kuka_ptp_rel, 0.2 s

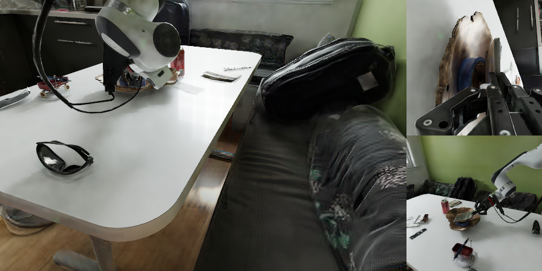R joints -28 60 37 -92 59 138 -30, 704 204 97, 23 89 -40, 35 31 89, 8. Camera 269 -507 322, 66 55 -51, 66 -75 4

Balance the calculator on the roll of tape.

PTP_REL {A1 2.34, A2 -0.85, A3 -1.94, A4 0.95, A5 -2.58, A6 0.57, A7 5.45}
GRIP(24.0)
